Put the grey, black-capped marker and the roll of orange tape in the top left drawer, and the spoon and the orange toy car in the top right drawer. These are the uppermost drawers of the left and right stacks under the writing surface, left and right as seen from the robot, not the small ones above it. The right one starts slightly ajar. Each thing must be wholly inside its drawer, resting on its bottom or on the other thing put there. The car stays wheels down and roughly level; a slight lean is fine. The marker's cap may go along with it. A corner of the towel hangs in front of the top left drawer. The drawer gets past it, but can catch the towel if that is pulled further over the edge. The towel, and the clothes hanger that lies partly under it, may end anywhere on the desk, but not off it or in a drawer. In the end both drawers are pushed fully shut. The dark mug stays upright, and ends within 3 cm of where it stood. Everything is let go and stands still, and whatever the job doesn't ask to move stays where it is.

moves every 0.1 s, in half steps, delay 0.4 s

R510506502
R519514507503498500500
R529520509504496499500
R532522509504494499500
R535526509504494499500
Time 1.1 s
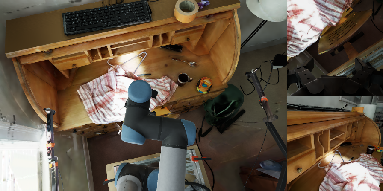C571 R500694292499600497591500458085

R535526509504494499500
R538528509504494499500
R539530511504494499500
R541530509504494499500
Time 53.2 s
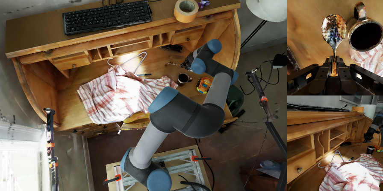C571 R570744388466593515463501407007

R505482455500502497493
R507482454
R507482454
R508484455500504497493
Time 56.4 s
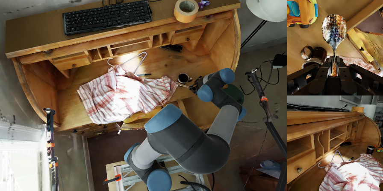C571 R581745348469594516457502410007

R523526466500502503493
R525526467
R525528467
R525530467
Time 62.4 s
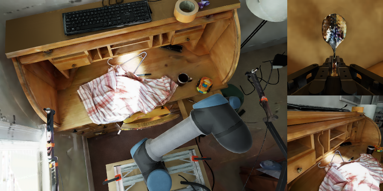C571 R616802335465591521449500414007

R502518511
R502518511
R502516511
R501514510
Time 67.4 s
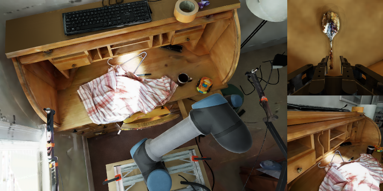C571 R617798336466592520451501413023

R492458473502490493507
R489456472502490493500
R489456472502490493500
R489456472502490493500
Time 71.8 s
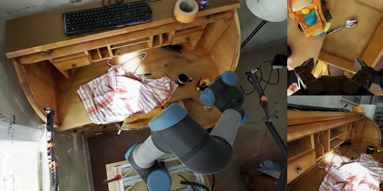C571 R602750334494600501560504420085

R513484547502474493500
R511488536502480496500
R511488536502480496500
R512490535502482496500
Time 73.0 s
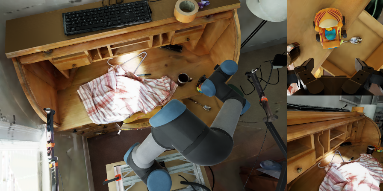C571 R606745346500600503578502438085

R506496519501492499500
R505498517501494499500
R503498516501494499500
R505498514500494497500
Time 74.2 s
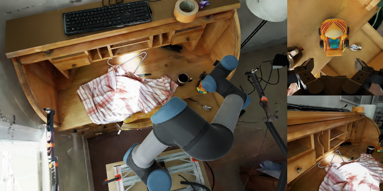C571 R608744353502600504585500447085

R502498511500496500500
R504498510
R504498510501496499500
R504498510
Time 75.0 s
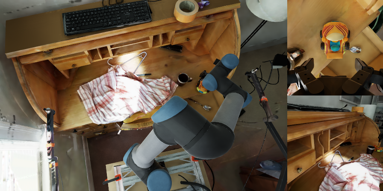C571 R609744355502600504586500449085

R500500506
R501500504
hold
hold
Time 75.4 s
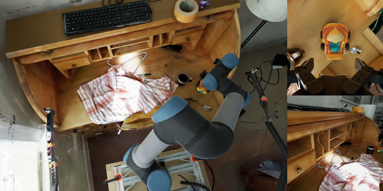C571 R609743355502600505587500450085

hold
hold
hold
R500512500
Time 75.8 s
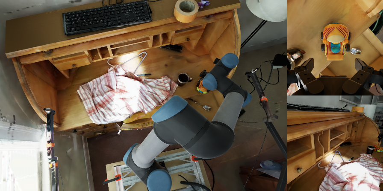C571 R609743356503600505587500451085

R501524501
R503534503500502500500
R503544503
R503548503499504501500
R503542503
R501544501
R500544500
R500548500
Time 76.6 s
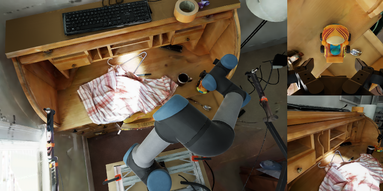C571 R610746357503600505587500451085

R500550500
R500552500
R499552499
R499546499
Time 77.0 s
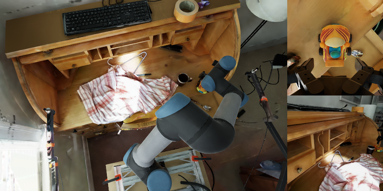C571 R610752357502600505586500450085

R499546499
R499546499
R499540499
R499534499
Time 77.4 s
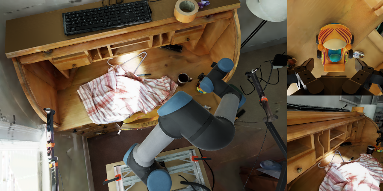C571 R611757358502600505586500449085

R497524497
R497516497
R497510497499502499460
R497506497499502499460
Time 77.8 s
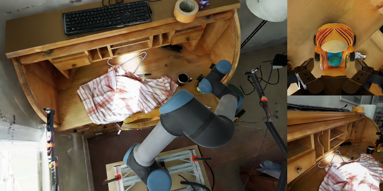C571 R611762358502600505586500449085

R497504497499502499460
R497504497
R497502497500500500460
R499502499500500500460
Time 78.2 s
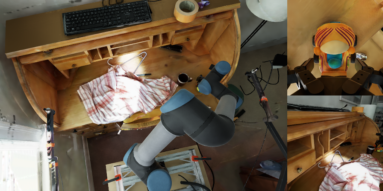C571 R611764358502600505586500449085

R497500497499500501460
R499500496499500501460
hold
hold
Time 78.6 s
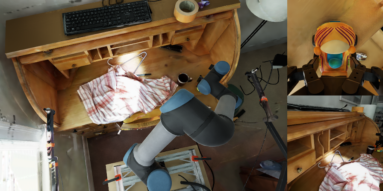C571 R611764358503600505586500449065

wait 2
R497492497
R497484497
R497474497
R499462499
R500452500
R503444500
R504442502
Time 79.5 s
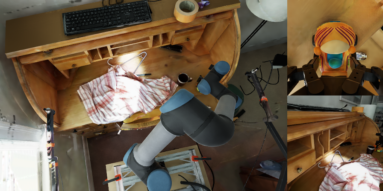C571 R610764358503600504586500449065

R504440502
R504438502
R504444502
R504456502
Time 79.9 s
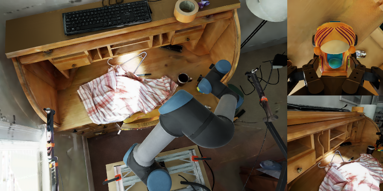C571 R610762357502600503586500449065

R504466502
R505476503
R505480503
R505482503
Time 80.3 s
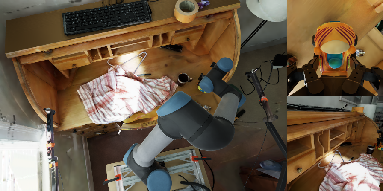C571 R610756357502600503586500449065

R505484503
R504488502
R503494500
hold
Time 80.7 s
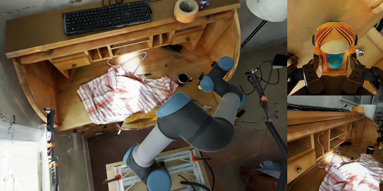C571 R610754357502600503586500449065

hold
hold
R500504500
R499504501
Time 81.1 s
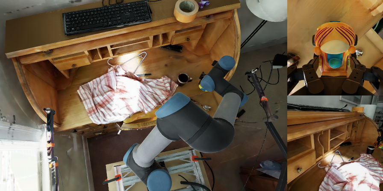C571 R610752357503600504586500449065

R499504501
R499504501
R499504501
R499504501
R500504500
R498506489
R498508477
R498510464
R498508459
R500506455
R498504453
R500504452
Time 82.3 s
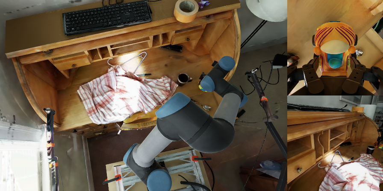C571 R610752356503600504586500449065

R499504450501500499490
R500504449
R500504449
R500504449
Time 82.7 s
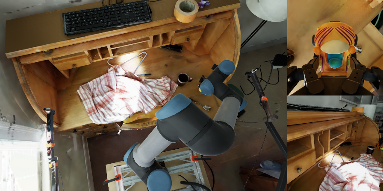C571 R610754352502600504586500449065

R499504450
R499504450
R499504450
R499506450
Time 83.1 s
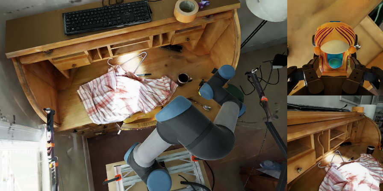C571 R610755346503600504586500449065

R499506450501500499490
R499508450
R499508450
R499508450
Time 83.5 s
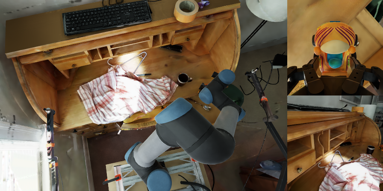C571 R610756341503600504586500449065

R498508453
R498512456
R498518459
R497522460
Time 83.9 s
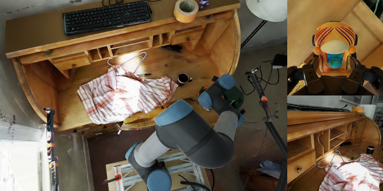C571 R609758334503600504586500449065

R496526463
R496528463
R496528463
R495530461
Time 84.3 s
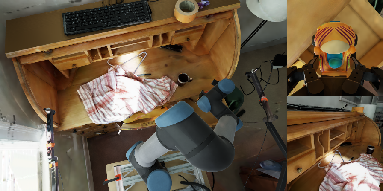C571 R609760329503600504586500449065

R495526467
R493530471
R493534474500498500490
R493538474
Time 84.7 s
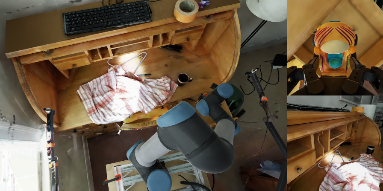C571 R609764325503600505586499449065

R491542475
R491544475
R491546475
R491546475
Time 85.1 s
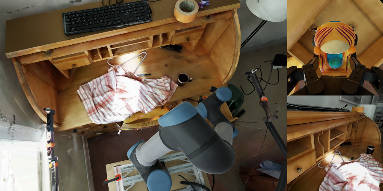C571 R608767322504600505586499449065

R493542477
R493542480
R494544481499498501490
R493546483
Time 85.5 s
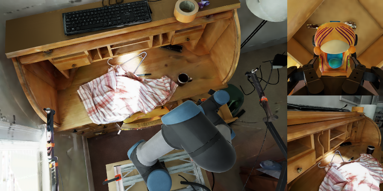C571 R607771319504600505586499449065

R493546483
R493548483
R493548483
R493548483
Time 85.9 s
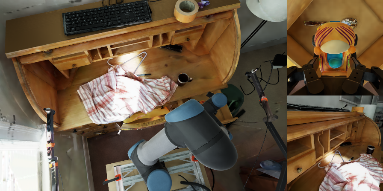C571 R606777317504600505586499449065

R492538485
R494540487
R495540488
R495544488
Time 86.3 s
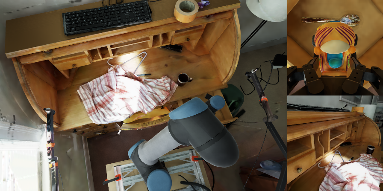C571 R606782315503600505587499450065

R495546488
R495544488
R496542490
R495536491
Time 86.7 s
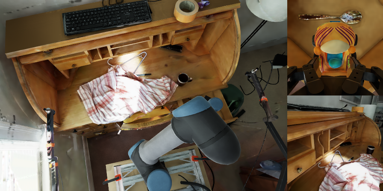C571 R605787314503600505587499450065

R496532493
R498530494
R499528496
R499528496
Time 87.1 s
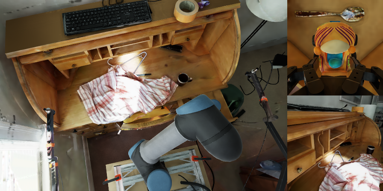C571 R605793313503600505587499450065

R499526496
R500522497
R500520497
R501518499
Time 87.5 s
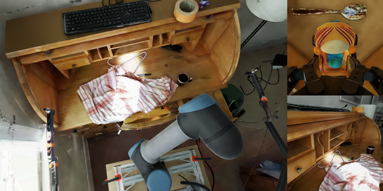C571 R604796313503600505587499450065

R501516499
R503514497
R503512497
R503512497
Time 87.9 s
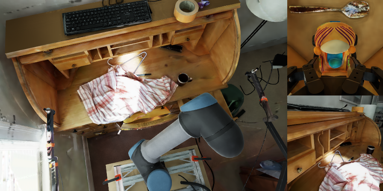C571 R604799313503600504587499450065

R501510499
R501510499
R501508499
R501508499
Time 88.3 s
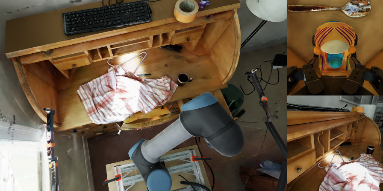C571 R604801313503600504587499450065

R501508499
R501508499
R501508499
R501508499
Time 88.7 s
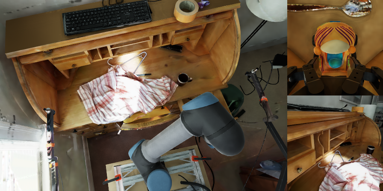C571 R604802313503600504587499450065

R501508499
R501508499
R501508499
R501506499
